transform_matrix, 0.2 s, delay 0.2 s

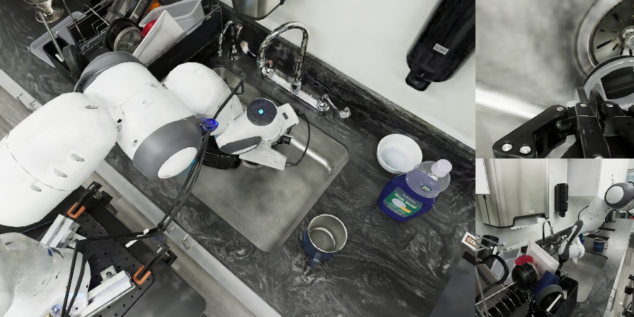R 691 -99 -116, 34 7 -94, -35 94 -6, 9. Camera 176 -387 899, 34 29 -89, 64 -77 0
matrix: -0.874 -0.348 0.340 0.691 -0.347 0.936 0.067 -0.099 -0.341 -0.059 -0.938 -0.116; gripper: 0.009

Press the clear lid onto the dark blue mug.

matrix: -0.874 -0.349 0.338 0.679 -0.347 0.935 0.068 -0.100 -0.340 -0.058 -0.939 -0.090; gripper: 0.000
